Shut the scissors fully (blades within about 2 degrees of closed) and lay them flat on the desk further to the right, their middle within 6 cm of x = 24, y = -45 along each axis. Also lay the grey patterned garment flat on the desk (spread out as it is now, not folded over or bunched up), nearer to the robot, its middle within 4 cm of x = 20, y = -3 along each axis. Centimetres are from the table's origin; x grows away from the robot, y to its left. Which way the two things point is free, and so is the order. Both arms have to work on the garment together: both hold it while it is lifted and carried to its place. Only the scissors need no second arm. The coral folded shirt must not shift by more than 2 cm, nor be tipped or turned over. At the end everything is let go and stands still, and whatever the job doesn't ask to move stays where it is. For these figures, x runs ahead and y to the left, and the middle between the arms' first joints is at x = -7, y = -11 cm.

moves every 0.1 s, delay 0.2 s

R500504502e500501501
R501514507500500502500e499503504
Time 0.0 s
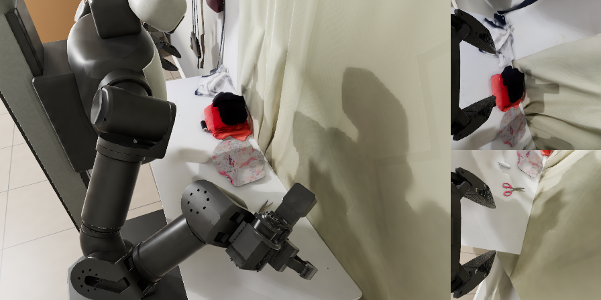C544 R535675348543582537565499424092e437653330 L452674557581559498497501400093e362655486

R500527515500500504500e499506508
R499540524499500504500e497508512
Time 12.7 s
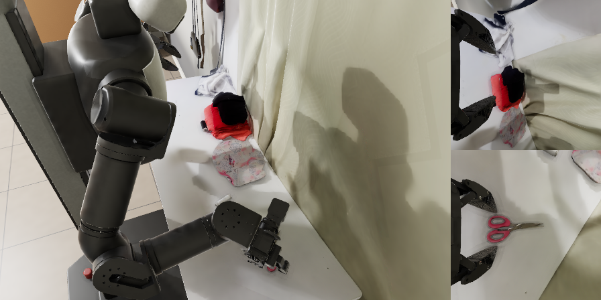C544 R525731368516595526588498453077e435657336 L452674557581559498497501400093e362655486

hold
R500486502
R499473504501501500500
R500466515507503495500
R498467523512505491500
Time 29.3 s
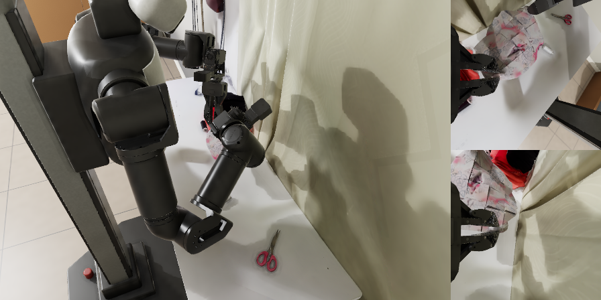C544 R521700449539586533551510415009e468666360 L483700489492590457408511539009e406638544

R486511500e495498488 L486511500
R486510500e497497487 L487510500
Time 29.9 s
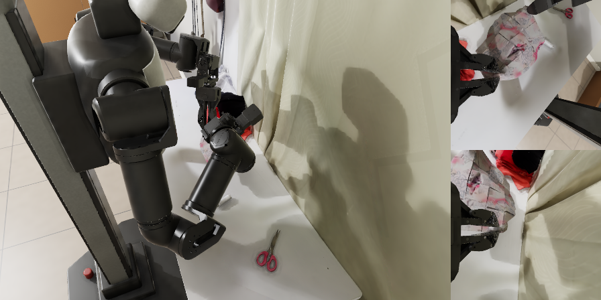C544 R515705449539586533551510414009e464665355 L477705488492590457408510538009e401636545

R487513499 L487511500
R487512500 L487512500
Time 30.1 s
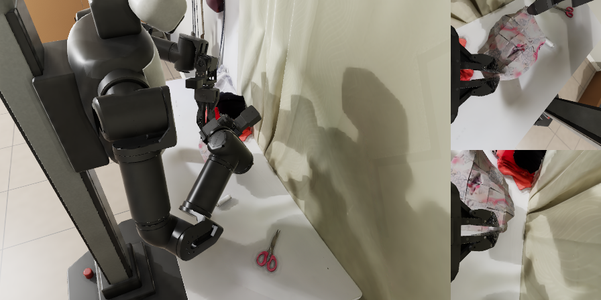C544 R514707449540586533551510414009e463666355 L476706488493590457408511538009e400635545

R487512499 L487512500
R487512500 L487512500
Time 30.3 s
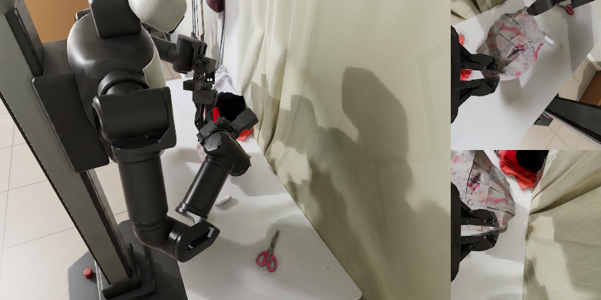C544 R512709449540586533551510414009e461666354 L474708488493590457408511538009e398634546

R490509499 L490509500
R491509499 L491509500
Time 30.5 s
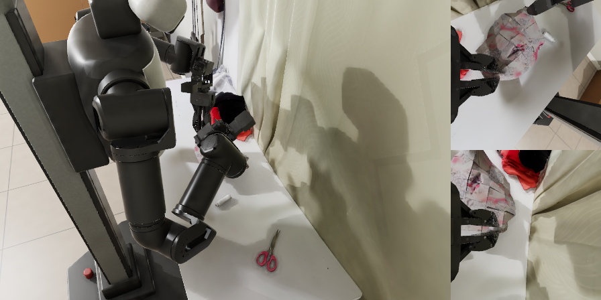C544 R510711449540586533551510414009e459665353 L472710488493590457408511538009e397633546

R492509499 L492510500
R491510499 L491511500
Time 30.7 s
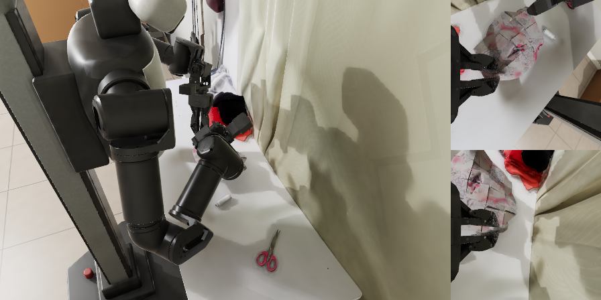C544 R508713449539586533551510414009e458665352 L470712488493590457408511539009e396633546

R492510499 L492510500
R493509499 L493509499
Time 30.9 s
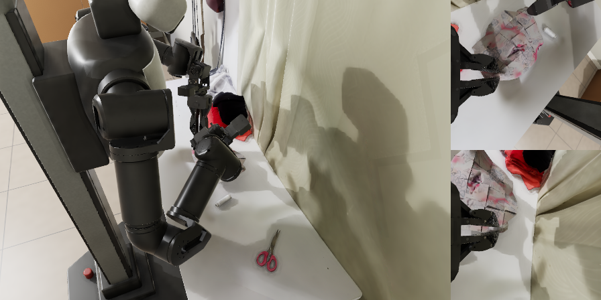C544 R507714449539586533551510414009e457665351 L469714488493590457408511539009e395633546

R493509499 L493508500
R493508499 L493507500
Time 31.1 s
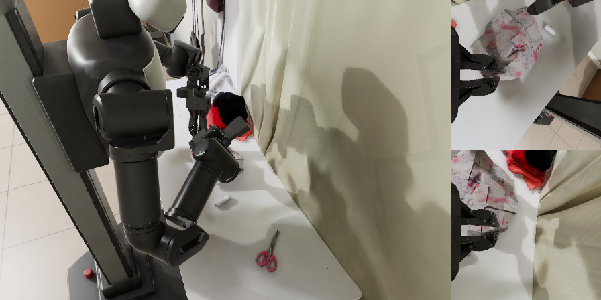C544 R506716449540585534551510415009e456665350 L468715488493590457408511539009e395632546

R494507499 L494506500
R495507499 L495506499
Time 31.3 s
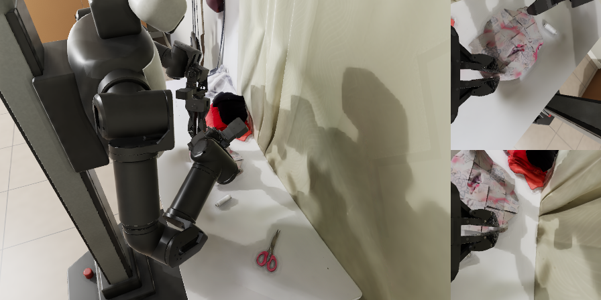C544 R505717449540585534551510415009e455665350 L467717488493590457408511539009e394632546

R496506499 L496506500
R496506498 L496506500
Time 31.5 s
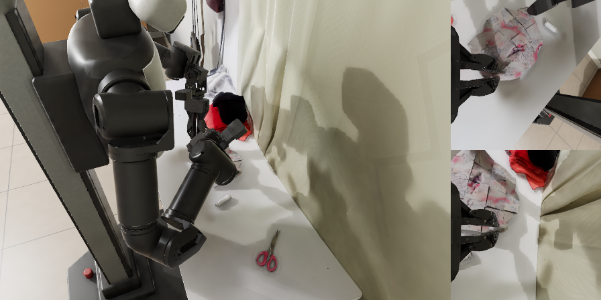C544 R504718448539586534551510415009e454665349 L466718488493590457408511539009e394632546

R497506498 L496506499
R497506498 L496505498
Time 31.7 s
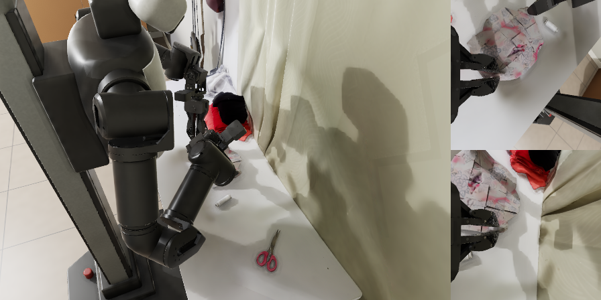C544 R503719448539586534551510415009e454665349 L466718488493590457408511539009e394632546

R497505499 L496505498
R498505499 L497505499
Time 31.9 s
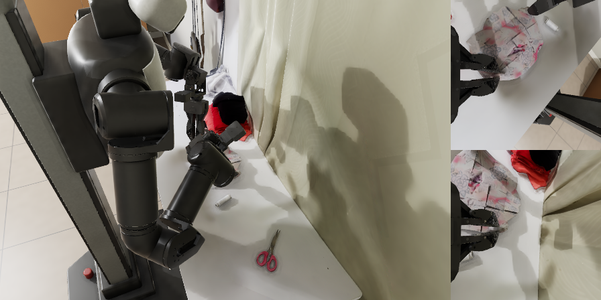C544 R503720448539586534551510415009e454665349 L466719488493590458408511539009e394633546

R498505499 L497504499
R498504498 L497504498
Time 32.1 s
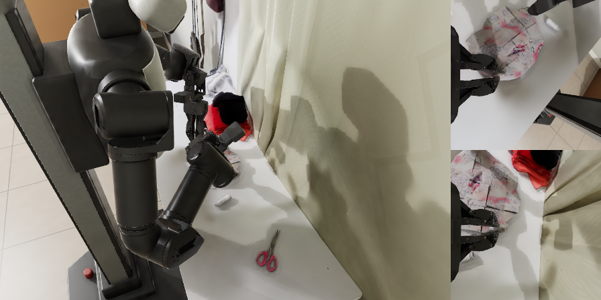C544 R503720448539586534551510415009e453664348 L465720488493590458408511539009e394633546

R498504498 L497504498
R498505499 L497505498
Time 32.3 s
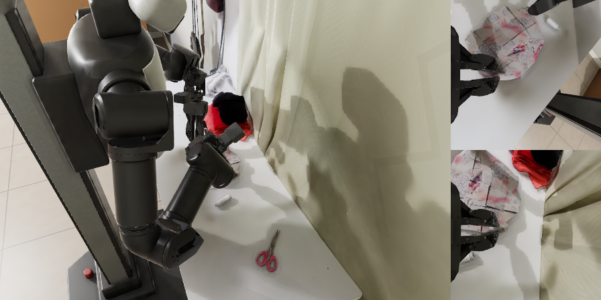C544 R502721448539586534551510415009e453664348 L465720488493590458408511538009e393633546

R498505499 L497505499
R497505498 L496504499
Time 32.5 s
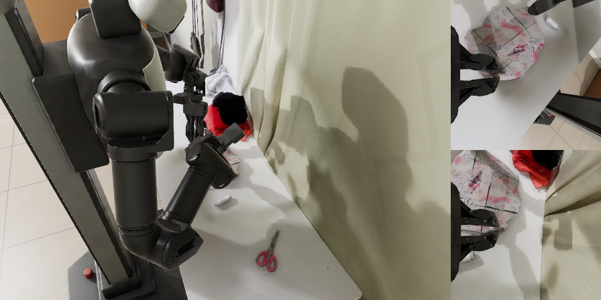C544 R502721448539586534551510415009e453664348 L465721488493590457408511539009e393633545

R497505498 L497504499
R497505498 L497505499
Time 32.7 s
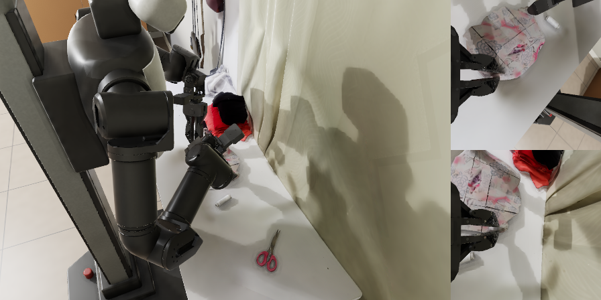C544 R502722448539586534551510415009e453664348 L464722488493590457408511539009e393633545

R498504499 L497504499
R499503499 L498502499
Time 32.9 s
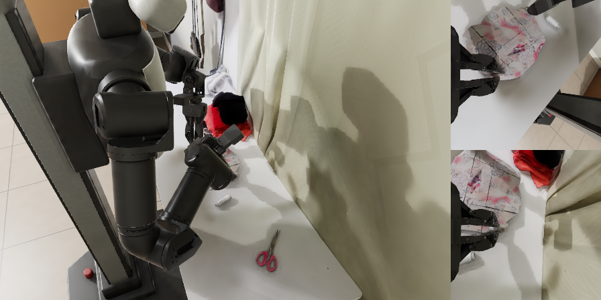C544 R502723448539586534551510415009e453664348 L464722488493590457408511539009e393633545

R499502499 L499501500
hold
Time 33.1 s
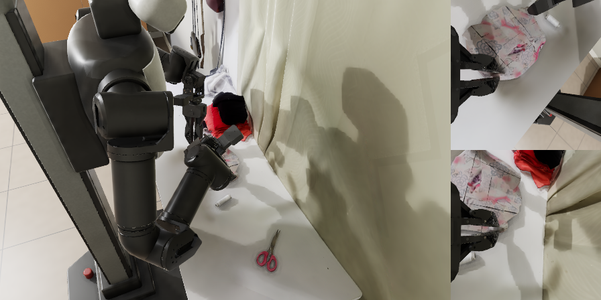C544 R501723448539586534551510415009e453664347 L464723487492590457408511539009e393633545

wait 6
R501500500500500500532 L499501500500500500533
R501500500500500500532 L500500500500500500533
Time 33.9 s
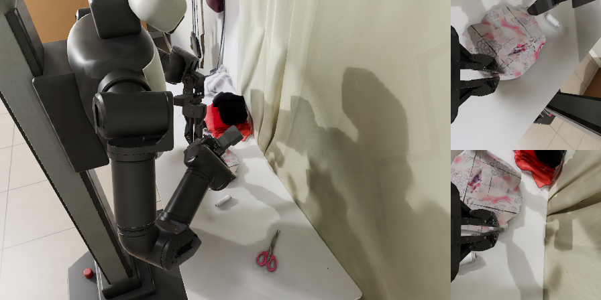C544 R501723448539586534551510415009e452664347 L464723487492590457408510539009e393633545

R500500500500500500527 L500500499500500500527
R500499501501500500511 L501499499500500500511
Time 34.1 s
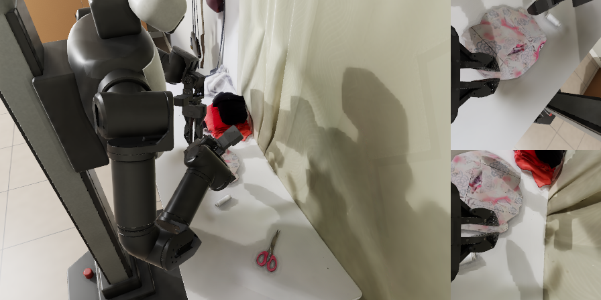C544 R501724447539586533551510415021e452664347 L463723488492590458408510539021e393633545

hold
hold
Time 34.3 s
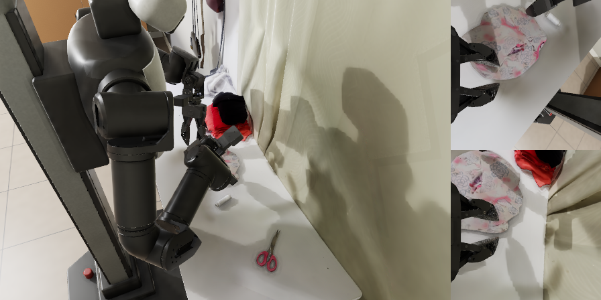C544 R501724447539586533551510415038e452664347 L463723488492590458408510539038e393633545

hold
hold
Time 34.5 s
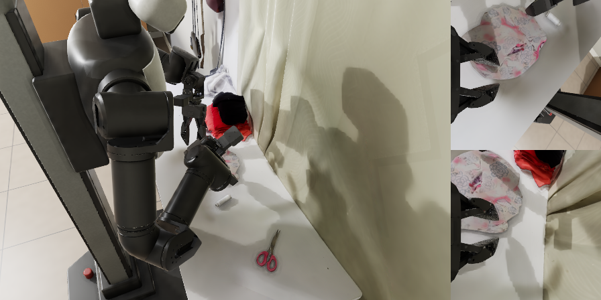C544 R501724447539586534551510415040e452664347 L463723488492590458408510539040e393633545

R500488499 L500488501
R501476497 L499476503
R504465492 L498465511
R507461488 L495462516
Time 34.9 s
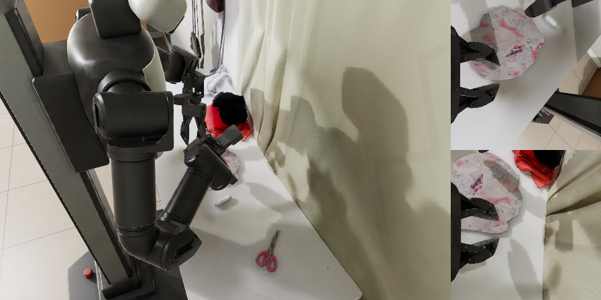C544 R501721447539586534551510415040e453664347 L463720487492590457408510539040e393632546

R509458485 L494460520
R510458485 L494460521
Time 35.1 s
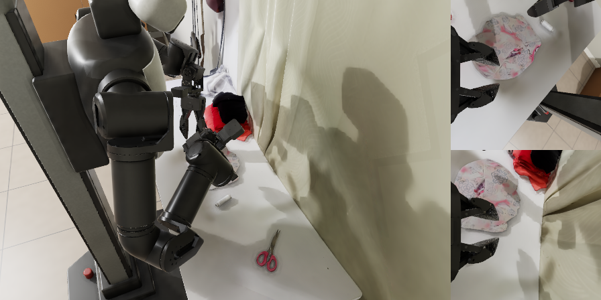C544 R501714445538586534551511415040e453664346 L462713488492590456408510538040e392626549

R508475491 L497476514
R505492497 L499493507
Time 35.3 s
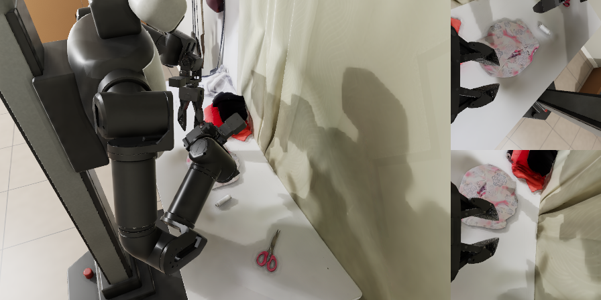C544 R502705442538586534551511415040e455663345 L461704492492589456408510538040e391618552

hold
hold
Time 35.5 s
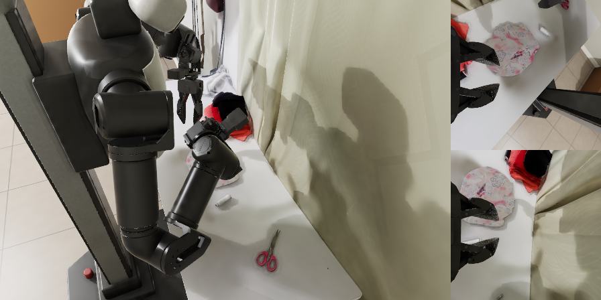C544 R504701440539586534551511414040e456663345 L461700494492590457408510538040e390613553

hold
hold
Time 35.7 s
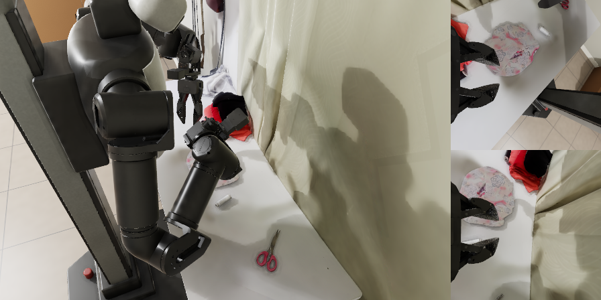C544 R504701440539586534551511414040e456663345 L461700494492590457408510539040e390613553

hold
hold
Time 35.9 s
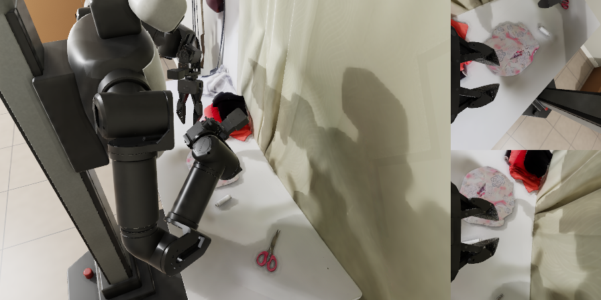C544 R504701440539586534551511415040e456663345 L461700494492590457408510539040e390613553

hold
hold
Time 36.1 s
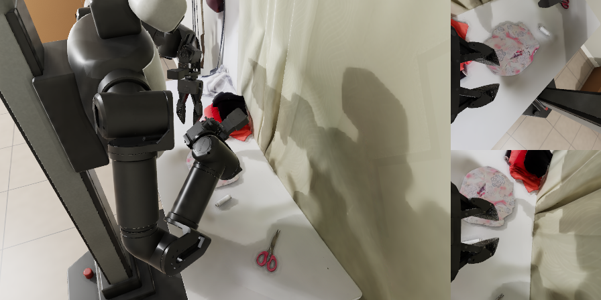C544 R504701440539586534551511415040e456663345 L461701494492590457408510539040e390613553

hold
hold
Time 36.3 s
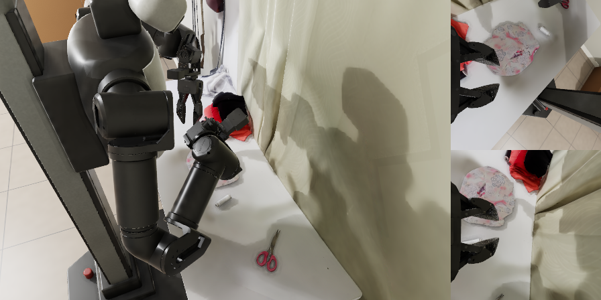C544 R504701440539586534551511415040e456663345 L461701494492590457408510539040e390613553

hold
hold
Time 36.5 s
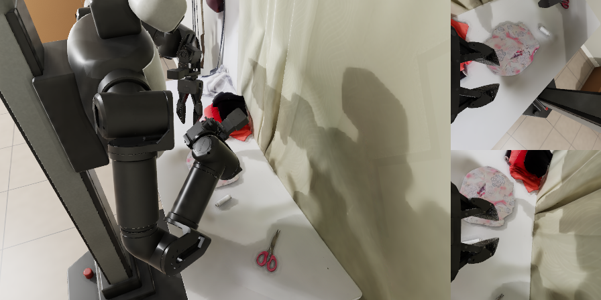C544 R504701440539586534551510415040e456663345 L461700494492590457408510539040e390613553

hold
hold
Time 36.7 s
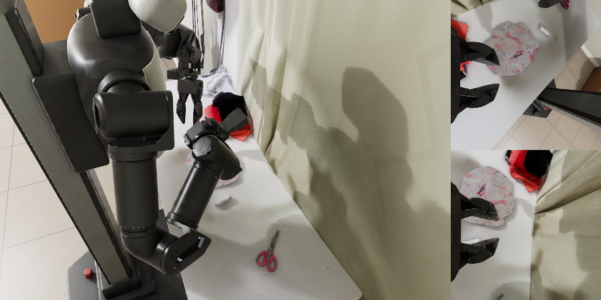C544 R504701440539586534551510415040e456663345 L461700494492590457408510539040e390613553

done
